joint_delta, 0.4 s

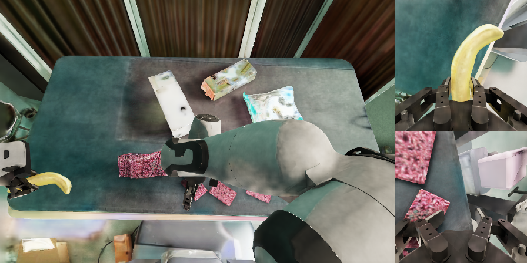R joints 11 24 16 -134 23 128 71, 305 5 25, -57 17 -80, -77 24 60, 60. L joints 14 -11 21 -153 7 142 54, 340 481 162, -1 0 -100, -94 -35 1, 35. Camera 190 -27 856, 41 1 -91, 0 -100 0

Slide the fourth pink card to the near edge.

R550506532493524564549501 L500500500500500500500499
